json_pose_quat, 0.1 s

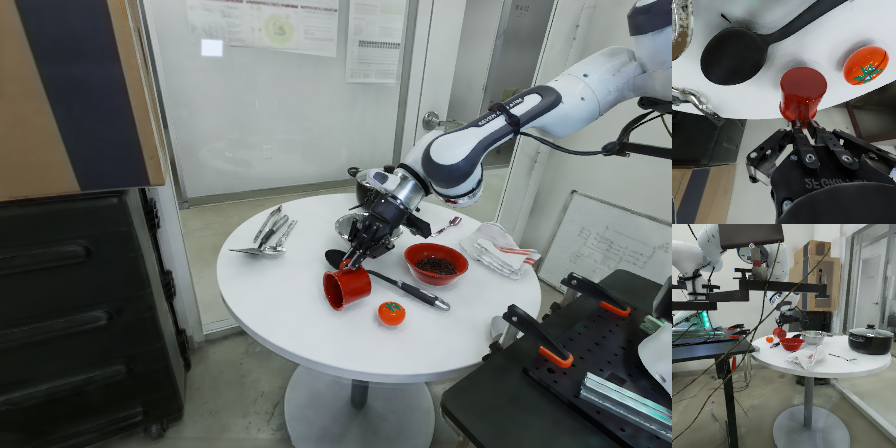R 515 180 113, 2 69 -73, -100 2 0, 14. Camera 33 550 506, 74 -50 -45, -55 -83 3
{"arm": {"position": [0.515, 0.180, 0.113], "rotation": [0.264, -0.649, 0.665, 0.258], "gripper": 0.014}}

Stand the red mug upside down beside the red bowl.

{"arm": {"position": [0.493, 0.152, 0.166], "rotation": [0.176, -0.677, 0.694, 0.172], "gripper": 0.000}}
